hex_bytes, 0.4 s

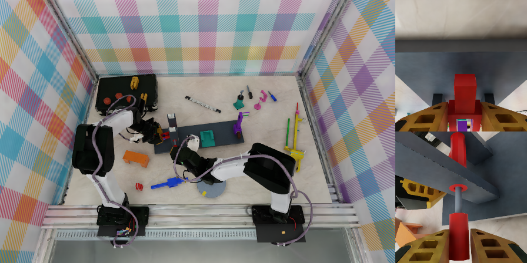R -103 888 418, -55 50 67, 73 68 10, 16. L -177 911 498, 52 85 7, -13 1 99, 26. Camera 960, -1 87 50, 100 1 0

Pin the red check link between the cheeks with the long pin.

87D7FE880800800800FFF800800800800800800FFF
